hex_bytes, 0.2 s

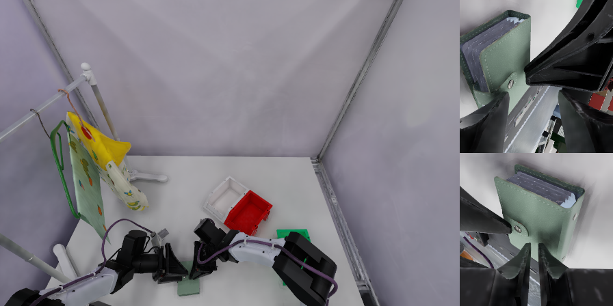R -104 848 206, -59 80 -8, 80 60 8, 8. L -142 830 204, 85 49 17, 49 -87 10, 48. Camera 893, 2 73 68, 100 -3 0

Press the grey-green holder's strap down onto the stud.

7F87E567B79F80880687B81B8D477C7F581281E69B
